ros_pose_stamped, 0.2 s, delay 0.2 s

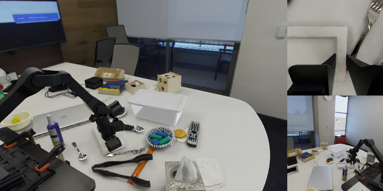R 438 -155 27, 15 -10 -98, -52 -85 0, 16. Camera -40 -629 620, 77 46 -44, 50 -87 -4
pose: {position: {x: 0.4380, y: -0.1548, z: 0.0269}, orientation: {x: 0.958, y: -0.270, z: 0.087, w: 0.026}}
gripper: {position: 0.0161}

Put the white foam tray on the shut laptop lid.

pose: {position: {x: 0.4381, y: -0.1548, z: 0.0500}, orientation: {x: 0.958, y: -0.270, z: 0.088, w: 0.027}}
gripper: {position: 0.0028}
